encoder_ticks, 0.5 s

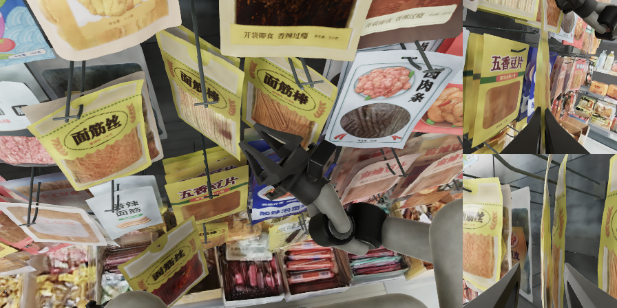R joints -1 64 -53 -141 13 -30 18, 341 -8 1140, 68 65 35, 69 -72 0, 38. L joints 34 75 -35 -96 85 -75 -80, 186 227 895, 53 -81 25, -85 -49 20, 3. Camera 19 85 1689, 48 -9 -87, -18 -98 0
2032,2774,1443,447,2201,1704,2251,38,2436,2906,1655,954,3013,1191,1139,3

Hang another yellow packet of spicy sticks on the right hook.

2045,2680,1478,474,2211,1768,2212,35,2436,2906,1655,954,3013,1191,1139,0
